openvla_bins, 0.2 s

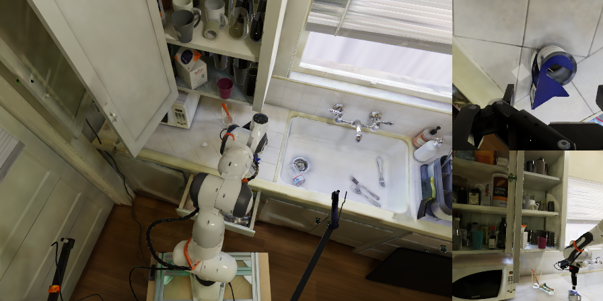R 153 20 1569, 0 47 88, 79 -54 29, 88. Camera 1507, 0 -46 -89

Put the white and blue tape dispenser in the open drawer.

128 128 128 129 128 128 255
